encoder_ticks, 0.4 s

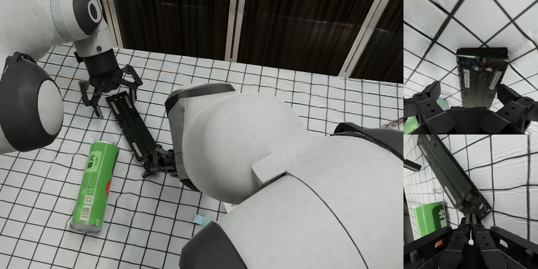R joints 47 32 -10 -123 108 145 -97, 458 154 35, 12 69 -71, -11 -70 -70, 1. L joints 14 56 -6 -73 -8 97 -73, 605 292 27, -47 -31 -83, 62 -78 -6, 85. Camera 81 -12 864, 50 8 -86, 16 -99 0
2578,2412,1929,650,3280,3697,949,1,2202,2687,1977,1221,1952,3151,1222,85

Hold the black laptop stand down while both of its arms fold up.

2577,2435,1930,665,3290,3691,935,0,2216,2714,1964,1261,1924,3134,1248,85
